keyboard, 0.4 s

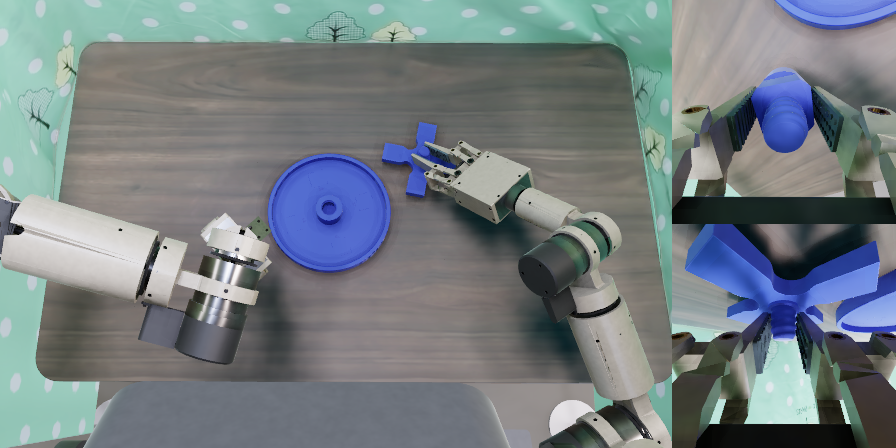R 147 854 368, -56 58 59, -73 0 -68, 21. L -152 827 199, -19 96 21, 67 28 -69, 42. Camera 901, 0 96 28, 100 0 0

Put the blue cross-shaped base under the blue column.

R> a22 r17 s65 q7 x21 L> x42
